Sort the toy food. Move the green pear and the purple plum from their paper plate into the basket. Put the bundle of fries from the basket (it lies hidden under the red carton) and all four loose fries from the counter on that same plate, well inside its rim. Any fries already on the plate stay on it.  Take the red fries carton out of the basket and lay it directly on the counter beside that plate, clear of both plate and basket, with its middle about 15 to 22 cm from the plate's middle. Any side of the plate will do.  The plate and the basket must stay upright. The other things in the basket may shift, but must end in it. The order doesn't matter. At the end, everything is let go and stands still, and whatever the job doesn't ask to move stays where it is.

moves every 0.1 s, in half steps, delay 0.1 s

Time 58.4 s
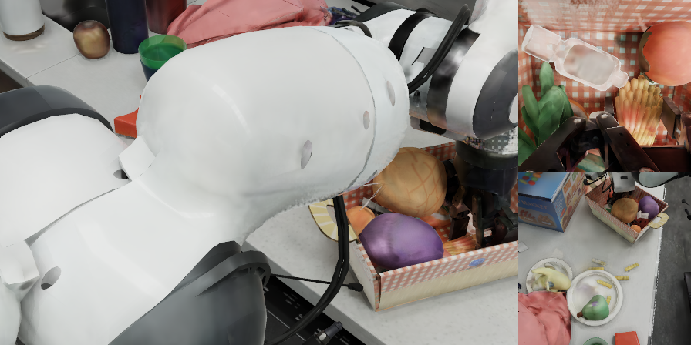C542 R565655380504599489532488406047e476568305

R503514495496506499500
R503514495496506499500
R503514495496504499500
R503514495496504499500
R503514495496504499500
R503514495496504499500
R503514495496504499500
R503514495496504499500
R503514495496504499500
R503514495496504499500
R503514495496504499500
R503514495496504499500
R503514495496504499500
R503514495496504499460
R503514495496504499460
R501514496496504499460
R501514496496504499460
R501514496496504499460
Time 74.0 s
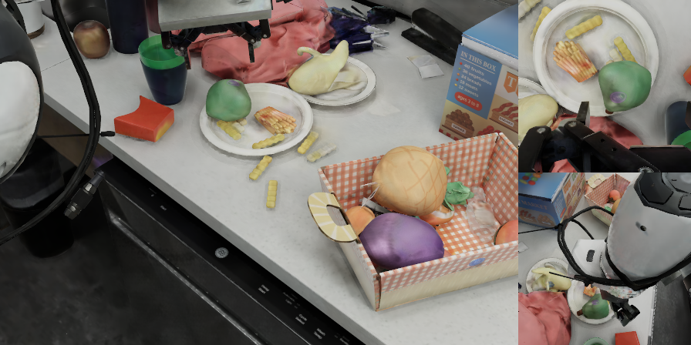C542 R485632448506598518401508492087e442550324

R512568520
R512552520
R512542518
R511534516
R511530516501498494500
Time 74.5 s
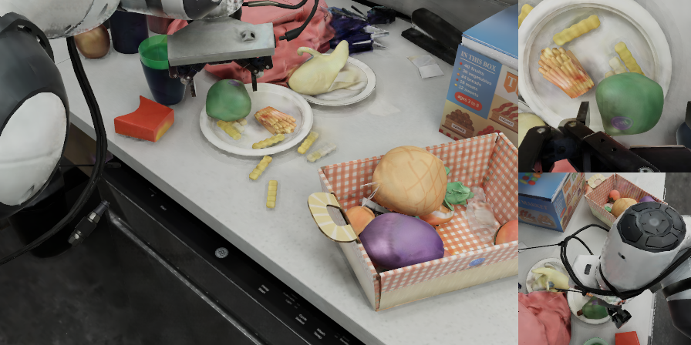C542 R486644450505598518401507492087e443556327

R511526514501498494500
R511522514501498494500
R509522514503498493500
R509522514503498493500
R509522513501498494500
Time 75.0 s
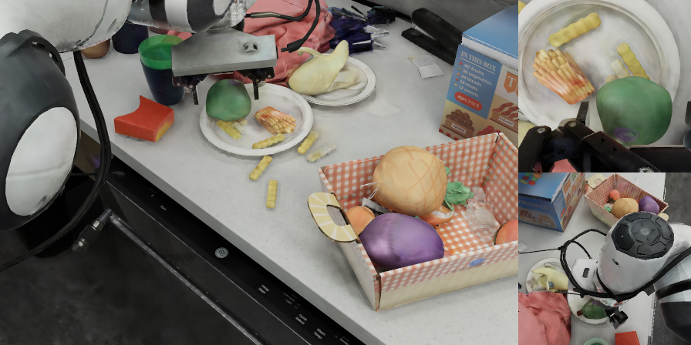C542 R486649451505598519400506493087e444560328

R508516511501498494500
R508510511501498494500
R508506509501498494500
R506504509500496492500
R506502507500496492500
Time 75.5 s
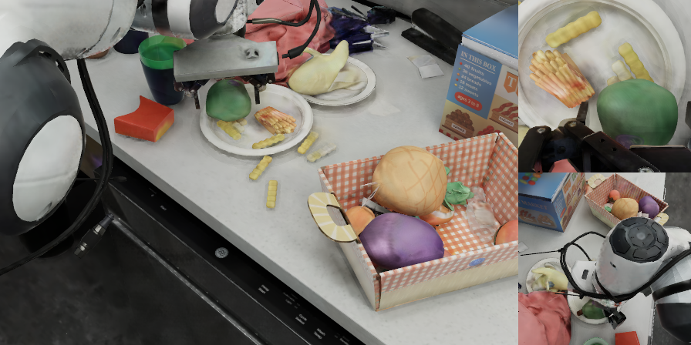C542 R487651452505598519400506493087e444561329

R506504507500496492500
R507504505501498494500
R507504503501498494460
R506502501499498496460
R504500499500500498460
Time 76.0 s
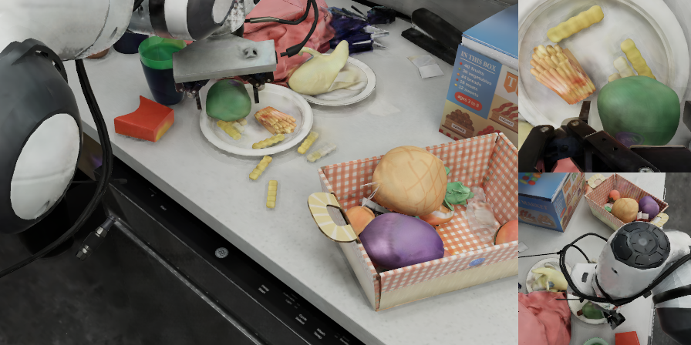C542 R487651452507598519401509492080e444562329

R502498500500500500460
R502498500500500500460
R500500498500500500460
R500500498500500500460
R500500498500500500460
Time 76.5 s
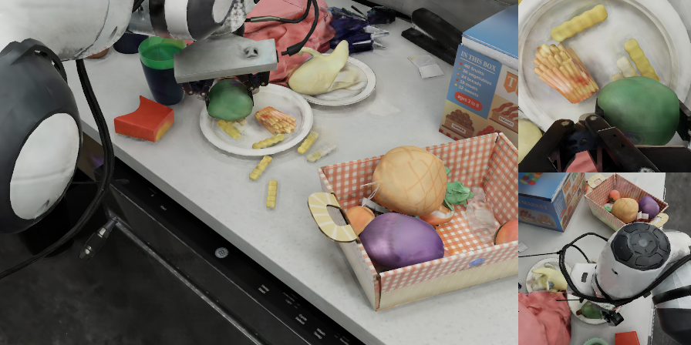C542 R487651453508598519401510492062e444562329

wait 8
R496474493
R495446487
R506412470
R515388452496498503490
R539382423493494504490
R556386403489492506490
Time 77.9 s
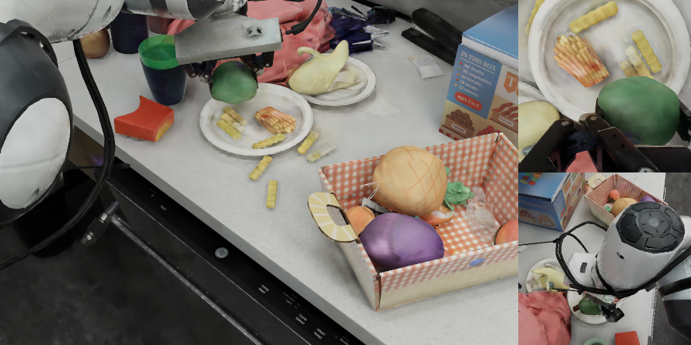C542 R490640452510597521401512491062e444557327

R566394395489490508490
R564402393490488512490
R552418404492488512490
R540434416495490513490
R530444427495490513490
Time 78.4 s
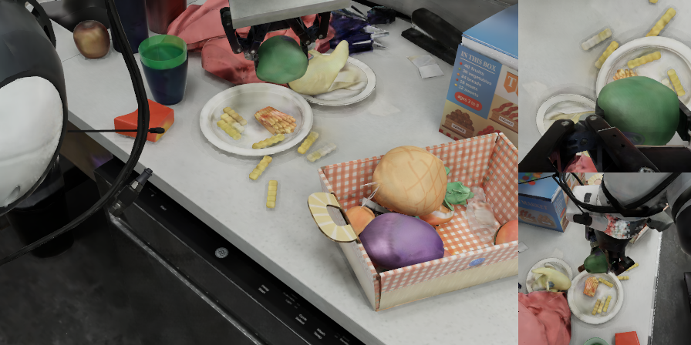C542 R508621436510598517402512486062e448546318

R510462447496492511490
R512468447496492511490
R519472443496492511490
R530470435496492513490
R521474445496492513490
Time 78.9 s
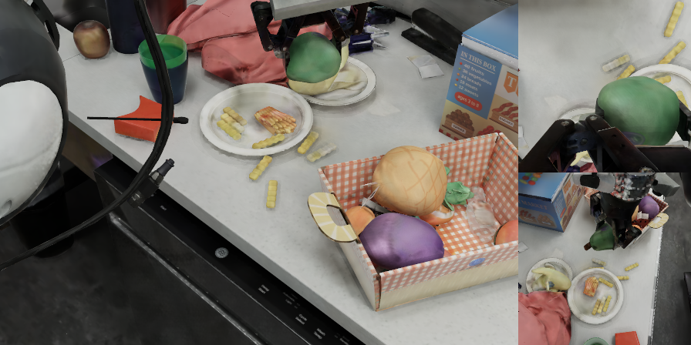C542 R517615426508599515402511482062e451543313

R525478444496492513490
R527482443496492513490
R535484440498492511490
R525486454498492511490
R527486452498492511490
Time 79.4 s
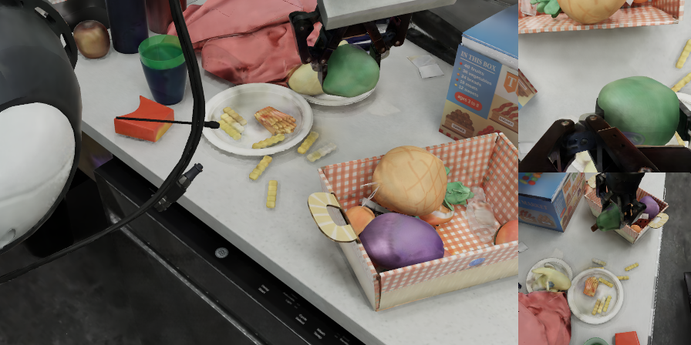C542 R528613415506599512403509478062e454541309

R530486449498492513490
R539486443500492512490
R530486455500494512490
R534486454500494510490
R536486454500492510490
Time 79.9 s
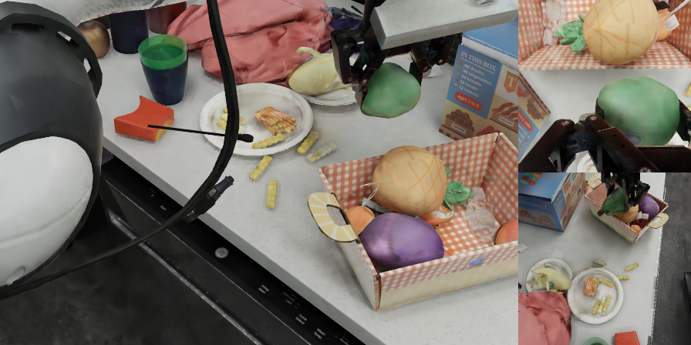C542 R538613404505599510403507475062e458541305

R545488450500492510490
R533490463500492510490
R539492461500494510490
R543494461500492510490
R552496455500492510490
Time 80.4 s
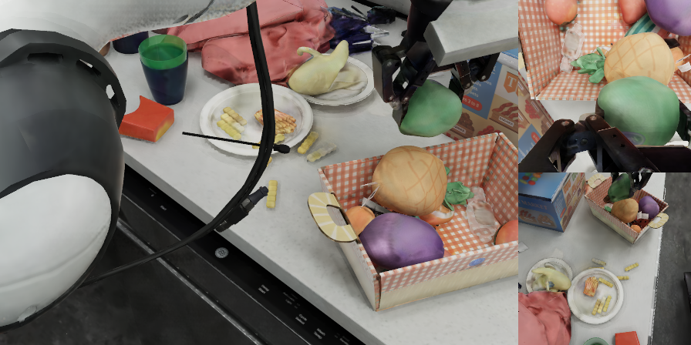C542 R548612394504600508404506471061e462542303

R540496467502494510490
R544498467502492512490
R546502464502492512490
R555504458502490510490
R543502471502492510490
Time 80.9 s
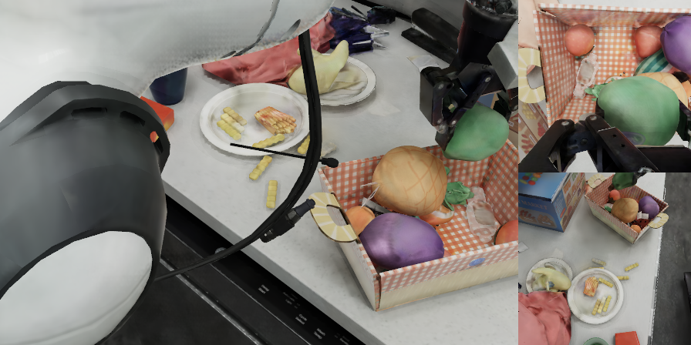C542 R558613384502600505405503468061e467546301

R531528483504494509490
R523552493504496509490
R518572496504496507490
R513584505506498507490
R507588515507498505490
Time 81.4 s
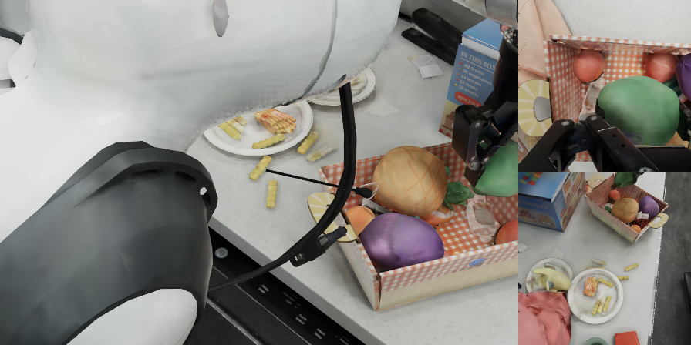C542 R565621378499600504406501466061e471552301

R497586517507498505490
R493562516507498505490
R490550512505498505490
R490540512505498503490
R492536512505500503490
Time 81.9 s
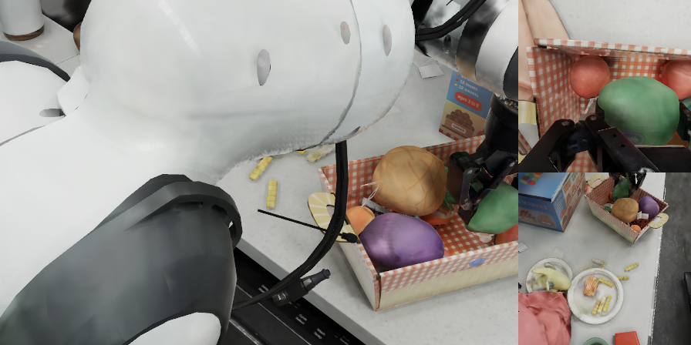C542 R566636379499600504406500465061e473556302

R492532512505500503490
R492528510505500503490
R492522510505500503490
R493520507505500503490
R493518507505500503490
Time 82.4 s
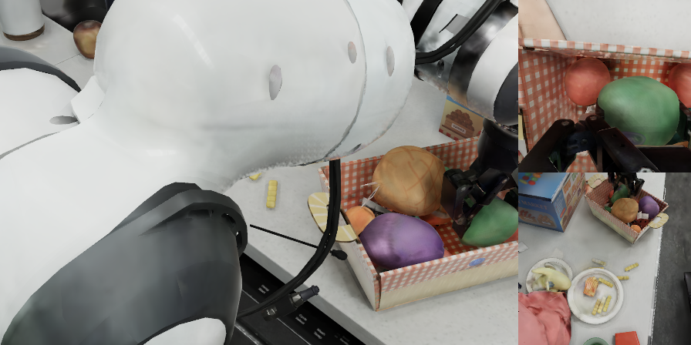C542 R566642379499600504406500465061e474558302

R493518507
R493518507
R495514507
R495508507
R495502507
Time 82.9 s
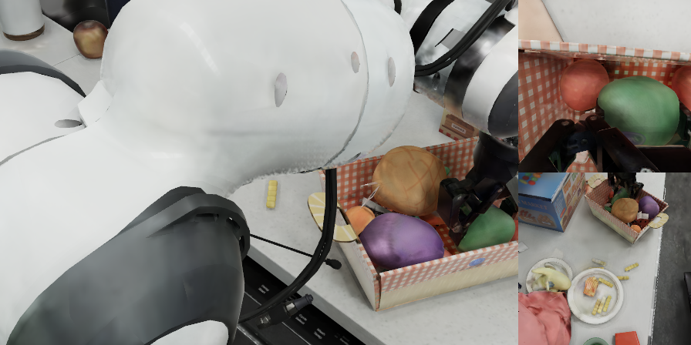C542 R566645379499600504406500465061e474558302

R495500507
R495500507
R495500507505500503518
R495500507505500503518
R497498505505500503518
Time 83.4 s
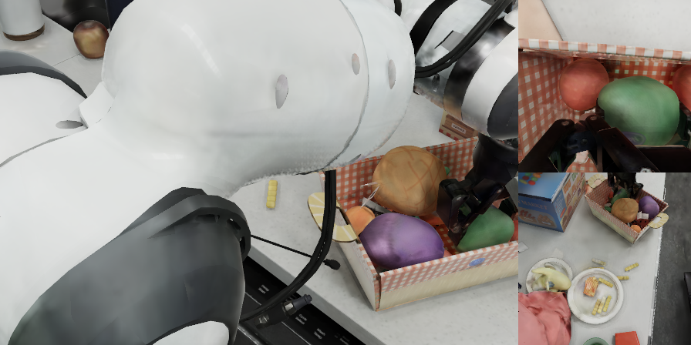C542 R566646380498600505406500465064e474558302

R498498502502500502512
hold
hold
hold
hold
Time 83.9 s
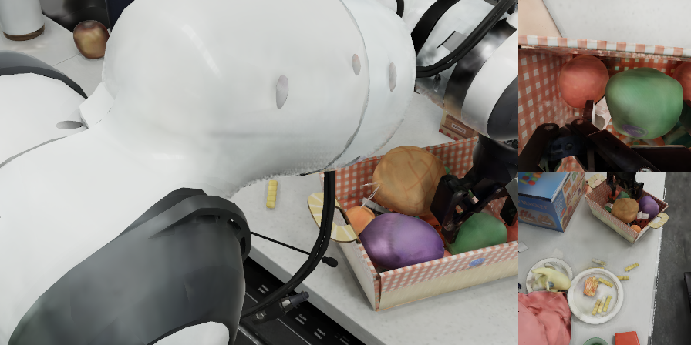C542 R565646380498600506406500465079e474558302

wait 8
R500474498
R499448496
R501412494
R498384490
R483366495496506503494
R468360502496514503494
